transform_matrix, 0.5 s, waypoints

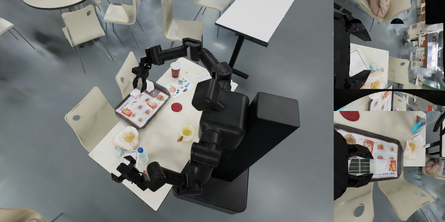R 571 -244 115, 14 44 -89, 95 -30 0, 57. L 480 336 114, 78 -24 -59, -27 -96 2, 108. Camera 92 585 1312, 15 -50 -85, -96 -29 0
right matrix: 0.268 0.953 0.142 0.571 0.847 -0.304 0.436 -0.244 0.458 0.003 -0.889 0.115; gripper: 0.057
left matrix: 0.569 -0.273 0.776 0.480 -0.140 -0.962 -0.235 0.336 0.811 0.025 -0.585 0.114; gripper: 0.108

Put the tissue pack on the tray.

right matrix: 0.268 0.953 0.142 0.571 0.848 -0.303 0.436 -0.244 0.458 0.003 -0.889 0.078; gripper: 0.047
